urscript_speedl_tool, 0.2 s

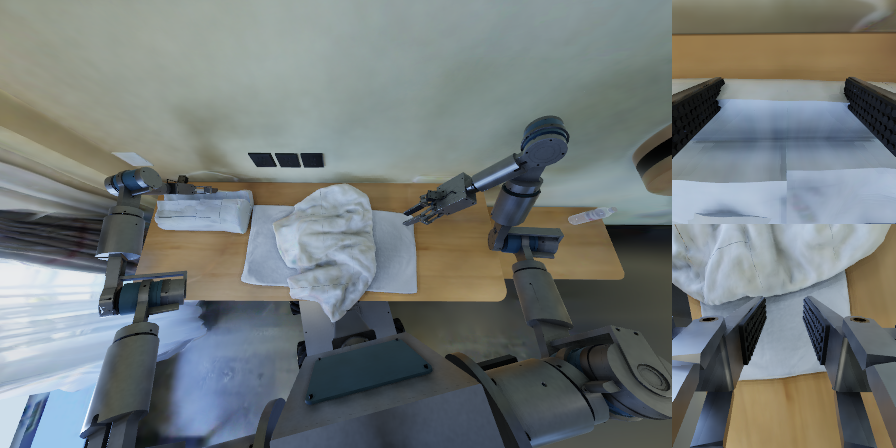R 249 636 216, -41 91 -7, 21 17 96, 32. L -586 800 401, 1 91 41, 100 0 -1, 92. Camera 874, 0 96 29, 100 0 0

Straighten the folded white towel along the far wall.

speedl(in_tool([0.000, 0.000, 0.000, 0.00, 0.00, 0.00]), a=5) # right
rq_move(167) # right
speedl(in_tool([0.004, -0.002, 0.009, 0.00, 0.00, 0.00]), a=5) # left
rq_move(1) # left
